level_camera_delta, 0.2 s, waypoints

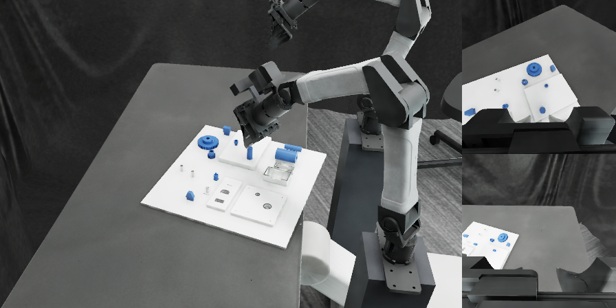R 129 600 1353, -75 66 5, 10 3 99, 74. L 58 740 1026, -46 75 48, 72 0 70, 40. Camera 829, 0 61 80, 100 0 0

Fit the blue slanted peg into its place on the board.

R500501499500500499500 L500518504498499498499
